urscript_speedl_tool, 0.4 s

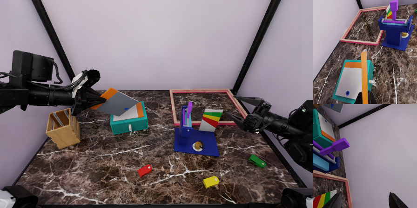R 267 316 357, -78 -4 62, 27 -92 28, 60. L -190 288 364, 73 50 48, 38 29 -88, 5. Camera 581, -1 65 76, 100 1 0

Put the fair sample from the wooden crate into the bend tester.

speedl(in_tool([0.045, 0.011, 0.019, 0.17, 0.43, -0.48]), a=5) # right
rq_move(87) # right
speedl(in_tool([0.057, 0.045, 0.076, -0.18, 0.40, 0.59]), a=5) # left
rq_move(255) # left
